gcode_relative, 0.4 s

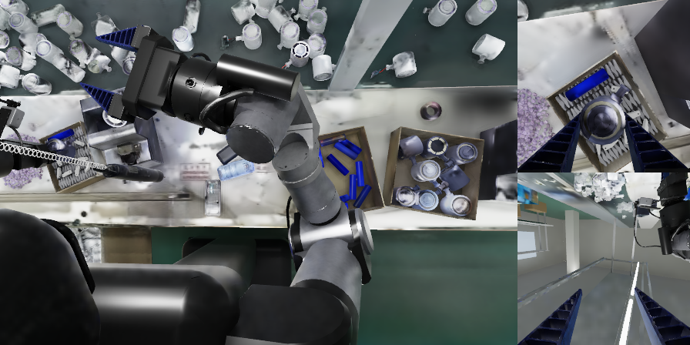R 364 78 425, 34 92 -19, -94 33 -9, 71. L 294 389 94, 34 -10 -94, -18 -98 5, 54. Camera 154 -198 855, 10 6 -99, 0 -100 -6

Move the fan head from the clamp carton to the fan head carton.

T1 G91 G1 X0.0 Y0.0 Z0.0 A0.0 B0.0 C0.0 S72.0
T2 G91 G1 X9.3 Y-30.8 Z54.6 A-7.1 B0.5 C-1.3 S13.1
